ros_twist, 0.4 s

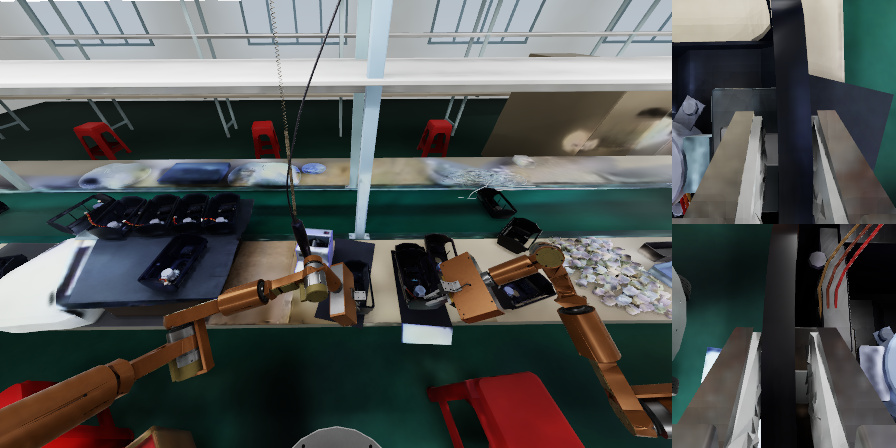R 503 -267 164, 3 67 -74, 100 2 6, 9. L 528 -64 69, 5 -43 -90, -100 -2 -5, 9. Base. Camera 208 -1 741, 73 1 -69, 0 -100 0

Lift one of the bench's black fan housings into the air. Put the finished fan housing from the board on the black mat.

right_twist: {linear: {x: 0.000, y: 0.000, z: 0.000}, angular: {x: 0.00, y: 0.00, z: 0.00}}
right_gripper: {position: 0.000}
left_twist: {linear: {x: -0.002, y: -0.004, z: -0.010}, angular: {x: -0.02, y: -0.01, z: -0.02}}
left_gripper: {position: 0.000}
cmd_vel: {linear: {x: 0.000, y: 0.000}, angular: {z: 0.002}}
